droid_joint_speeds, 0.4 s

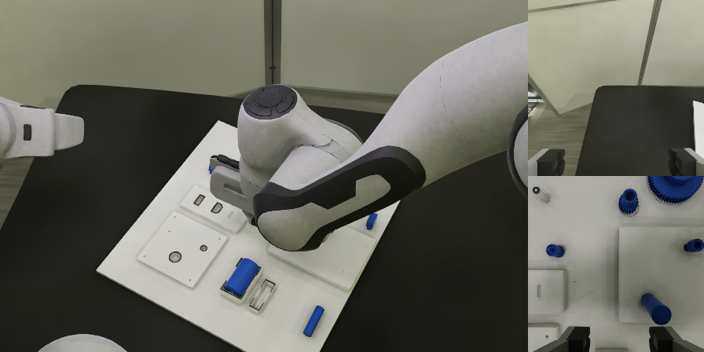R joints 0 37 37 -118 -37 143 131, 455 105 74, -1 -1 -100, -40 -92 1, 42. L joints 95 36 -58 -125 119 185 -24, 518 482 209, 71 0 -71, 0 -100 0, 76. Camera -125 64 955, 61 5 -79, 9 -100 0

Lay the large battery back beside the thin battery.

[0.14, -0.07, 0.01, -0.14, -0.02, 0.08, 0.21, 0.36, 0.00, 0.00, 0.00, 0.00, 0.00, 0.00, 0.00, 0.00]
